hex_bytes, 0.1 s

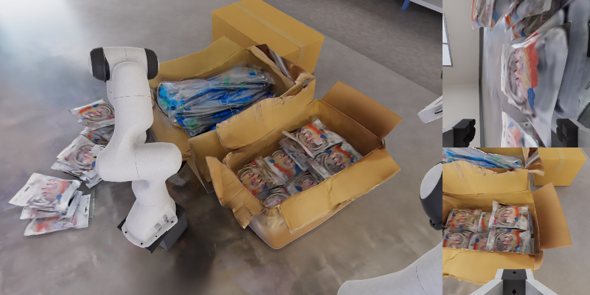R 658 643 665, -28 88 38, 81 0 58, 0. L -569 1100 791, -87 40 28, 38 92 -12, 75. Camera 1257, 0 78 62, 100 0 0

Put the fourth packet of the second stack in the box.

800800800800800800FFF80586087A83481D804000
